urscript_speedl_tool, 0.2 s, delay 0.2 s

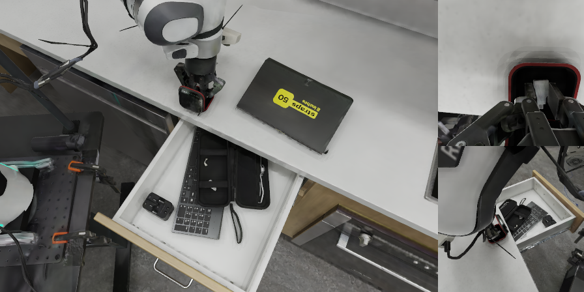R -63 636 460, -12 99 -10, 90 6 -43, 16. Camera 658, -1 90 44, 100 1 0

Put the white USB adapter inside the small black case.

speedl(in_tool([0.000, 0.000, 0.000, 0.00, 0.00, 0.00]), a=5)
rq_move(254)
